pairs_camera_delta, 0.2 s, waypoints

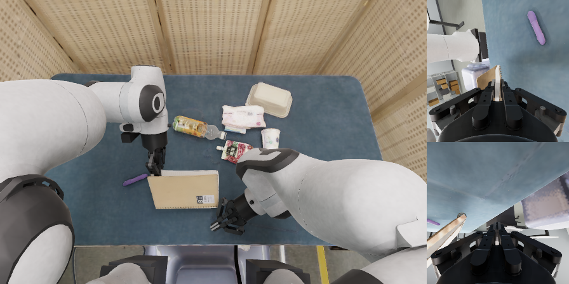R 9 270 740, -71 59 37, 50 80 -33, 1. L -172 107 727, 1 92 39, 8 -39 92, 10. Camera 857, 2 -38 -92

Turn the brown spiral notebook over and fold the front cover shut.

R: position x=-3 y=-37 z=+11 rotation rx=-0.2 ry=-0.5 rz=-0.2 grip=-1 | L: position x=+2 y=+11 z=+32 rotation rx=-1.0 ry=-0.5 rz=+0.8 grip=-10
